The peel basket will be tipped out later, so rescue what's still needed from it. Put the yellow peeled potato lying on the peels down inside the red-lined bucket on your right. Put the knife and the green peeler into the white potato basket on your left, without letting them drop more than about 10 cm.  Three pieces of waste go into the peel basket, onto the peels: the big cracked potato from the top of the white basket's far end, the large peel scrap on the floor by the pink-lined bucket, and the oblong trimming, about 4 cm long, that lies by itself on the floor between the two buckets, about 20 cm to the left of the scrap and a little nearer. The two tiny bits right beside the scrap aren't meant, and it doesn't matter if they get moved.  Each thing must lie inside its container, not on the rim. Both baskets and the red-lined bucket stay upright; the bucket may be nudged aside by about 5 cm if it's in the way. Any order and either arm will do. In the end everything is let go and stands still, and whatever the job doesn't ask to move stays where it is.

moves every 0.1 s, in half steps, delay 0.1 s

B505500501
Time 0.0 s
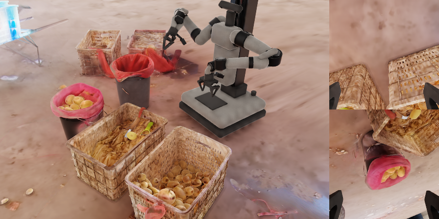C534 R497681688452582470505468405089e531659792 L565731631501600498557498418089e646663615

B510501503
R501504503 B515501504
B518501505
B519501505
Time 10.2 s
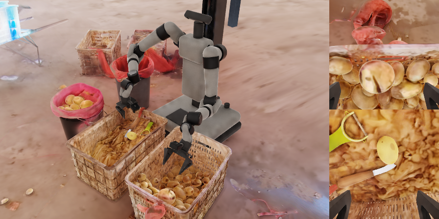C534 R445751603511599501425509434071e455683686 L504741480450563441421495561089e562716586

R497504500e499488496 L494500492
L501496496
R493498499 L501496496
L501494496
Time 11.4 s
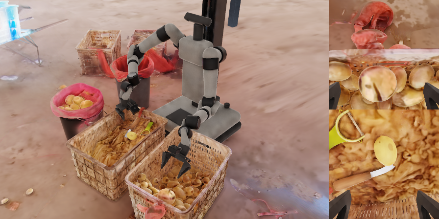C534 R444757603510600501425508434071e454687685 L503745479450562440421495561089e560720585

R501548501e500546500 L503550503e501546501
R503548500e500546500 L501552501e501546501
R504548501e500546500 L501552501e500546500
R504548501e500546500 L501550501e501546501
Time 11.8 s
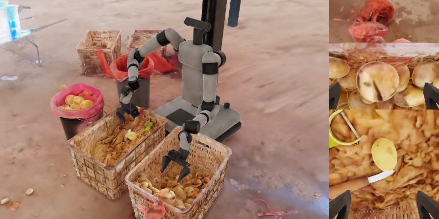C534 R444764603510600501425508435071e454694685 L503752479450562440421495561089e560727585

R503546500e500546500 L503552503e501546501
R503546500e500546500 L500552503e501546501
R504548501e500546500 L501550501e501546501
R504548501e500546500 L501550501e501546501
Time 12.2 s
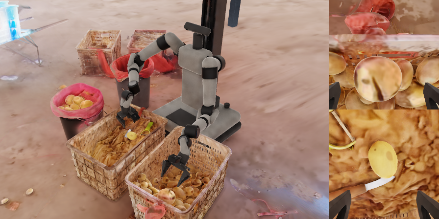C534 R444771603510600501425508435071e454700685 L503759479450562440421495561089e560733585

R504536501e500534500 L500540503e501534501
R503524503e500522500 L500528503e501522501
R501514501e500514500 L501518504e501514501
R503510500e500512500 L501516504e501512501
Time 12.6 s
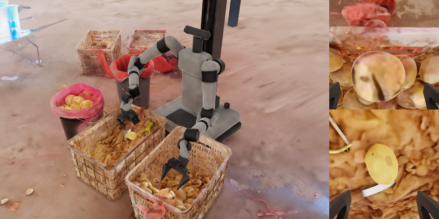C534 R444774603510600501425508435071e454704685 L503763479450562440421495561089e560737585

R504514501e500512500 L500516503e500514500
R504514501e500512500 L501516501e501514499
R504514501e500512500 L503518503e500514500
R500508500e500510500 L503516503e501512501
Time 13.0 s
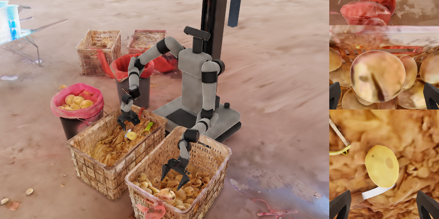C534 R445776603510599501425508435071e455706685 L503764479450562440421495561089e560738585

R501510501e500510500 L500514503e500512500
R503510500e500510500 L500514503e501512499
R503512500e500510500 L501518504e501514499
R504512501e499512501 L501518504e501516499
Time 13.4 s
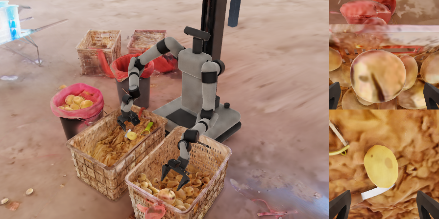C534 R444776603510600501425508434071e455706685 L503764479450562439421495561089e560739585

R503512503e499512501 L501518504e501518499
R503514503e499512501 L503518503e501516499
R504508499e500510500 L503514503e501512499
R503508500e500510500 L501512501e501512499
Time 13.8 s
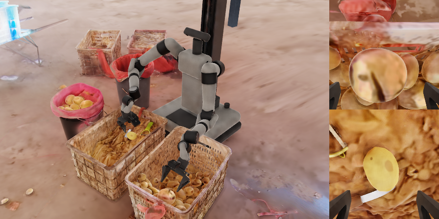C534 R445778603510600501425508434071e455708685 L503766479450562439421495561089e560740585

R504510501e499510501 L500514503e501514499
R501510501e499510501 L501516504e501516499
R503512503e499510501 L503518503e503514500
R503506500e500506500 L503510503e503508500
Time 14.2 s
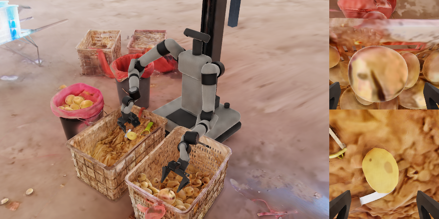C534 R445779602510600501425508434071e455709685 L503768479450562440421495561089e560741585

R503504500e500504500 L503508503e503506500
R503502500e500504500 L503508503e503506500
R503504500e500504500 L501506501e501506499
R504504501e500504500 L500504503e500504500
R501504501 L500506503
L500504500
L500506500
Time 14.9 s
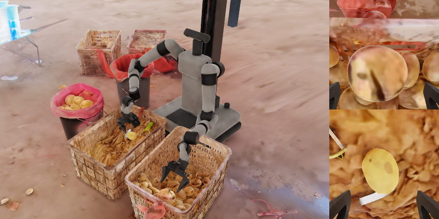C534 R445779602510599501425508434071e455710685 L503767479450562440421495561089e560741584

L500504500
hold
L500504500
L500504500
hold
R506518500 L498514490
R511534500 L494528480
R511548503 L490536476
R513554504 L484524471
R507548504 L478516473
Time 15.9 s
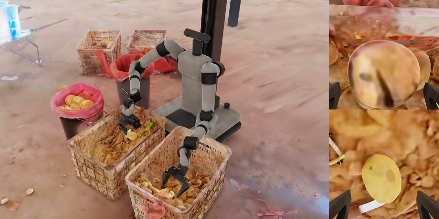C534 R446785603510599501425508435071e455712685 L503775475451563440420495560089e558738582

R504542501 L477514481
R503532500 L484512485
R504526501 L487510490
R501518501 L491502494
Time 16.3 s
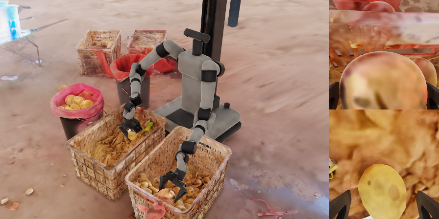C534 R447790603510599501425508435071e456715684 L500778472450563441421494561089e555734580

R499512501 L494498497
R499510501 L496498499
R499510501 L496500499
R499510501 L496500499
R499508501
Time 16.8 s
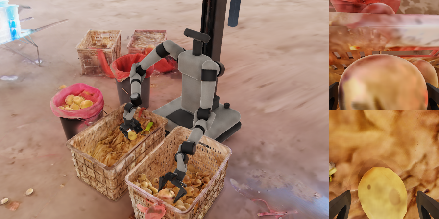C534 R447791603510599501425508435071e457716684 L499777471450563440421495561089e554733579

R500508503
R501506501
R500506500
R500504500
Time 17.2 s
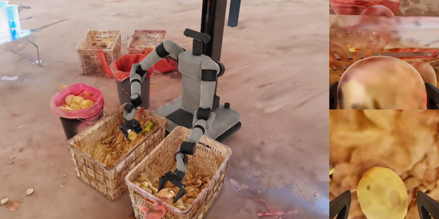C534 R447791603510599501425508434071e457716684 L499777471450563440421495561089e554733579

hold
hold
hold
R500502500500500500460 L500502500500500500460
R500502500500500500460 L500502500500502500460
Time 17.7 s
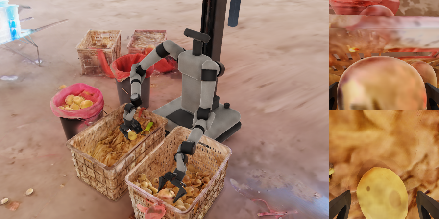C534 R447791603510599501425508435058e457716684 L499777471450563440421495561086e554733579

R500502500500500500460 L500502500500500500460
R500502500500500500460 L500502500500500500460
R500502500500500500460 L500502500500500500460
R500502500500500500460
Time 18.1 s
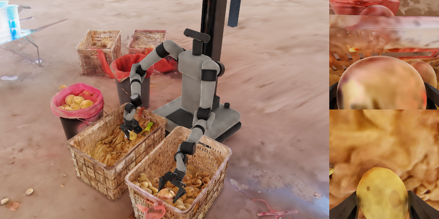C534 R447791603510599501425508435051e457716684 L499777471450563440421495561086e554733579

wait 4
R499478501 L502480507500502497490
R499452501 L503456517501504496490
R499412504 L491430544498516490490
R489384511500500500490 L487416562495524482490
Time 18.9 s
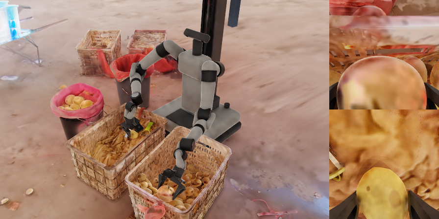C534 R449784603511599501426509433051e455711686 L498770476451566443423498564086e557735580

R485368524500496500490 L473426591497534475490
R482366536499496499490 L466440604498540470490
R478372557499492501490e491394567 L466454607497544469490
R479382574500488500490e503388581 L468460602495546470490
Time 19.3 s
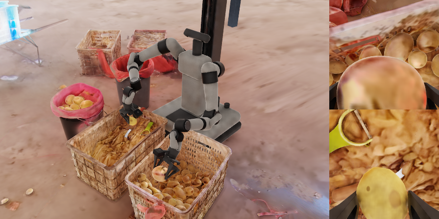C534 R448759610513599502429510430051e453696695 L490759498451576457445512583086e566734578

R475400595499484501490 L462458600497548475490
R473418611499484499490 L456454600497548477490
R474444628500482497490 L455458598495550482490
R475462632500482497490 L453462600497552483490
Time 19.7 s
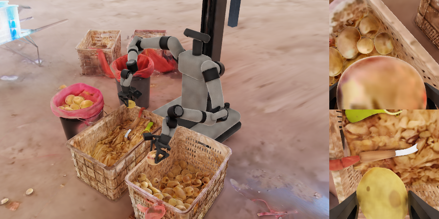C534 R444742629514599502441510420051e459677714 L481754521453584474480519596086e573724571

R488476636500482497490 L455468598497552486490
R501480637501484499490 L451466597497554489490
R515480637501486499490 L446466598497554492490
R525480638503488497490 L448470597498554493490
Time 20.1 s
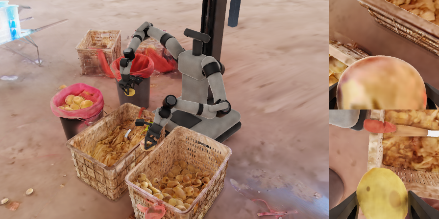C534 R445739656517598505454512412051e476660731 L472752543456589492519518596086e572712567

R529474631501488499490 L453474586499548496490
R535474628503488500490 L457478573499542499490
R542476627503488500490 L465484553499530501490
R543476625501490501490 L470486546500524503490
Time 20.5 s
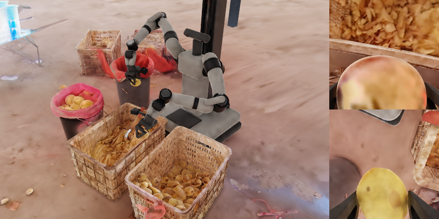C534 R453735682519598509464515408051e498647738 L465749560458590505548517586086e569704566

R546478622501492501490 L483490523500514503490
R547480624501492501490 L492492506
R547480624503492503490 L496494496
R551480622503492503490 L499494496
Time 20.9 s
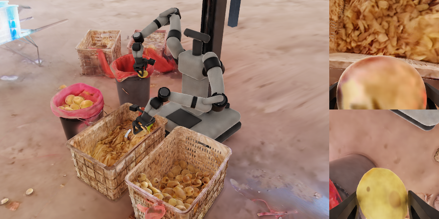C534 R465732707520597512472517405051e519642739 L463749563458590508552517583086e568703566

R554480619501494501490 L497494497
R556482618503494500490 L497494497
R550484604504494501490 L499496496
R545486588
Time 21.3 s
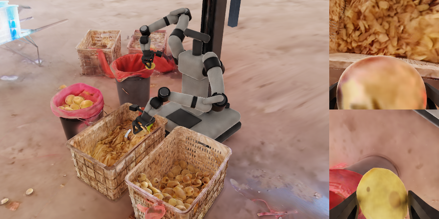C534 R477729730521597516479520404051e535643739 L462748563457590508553518583086e568703566

R535490567500498503490
R526494553500498503490
R512498525
R503498508
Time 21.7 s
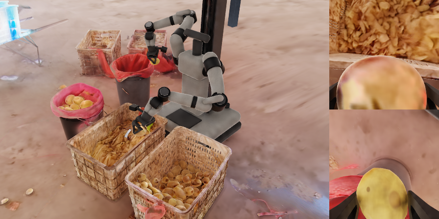C534 R483727741520597517481521404051e542646739 L462748563457590508553518583086e568703566

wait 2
B502496503
B502491505
B503486507
B504482507
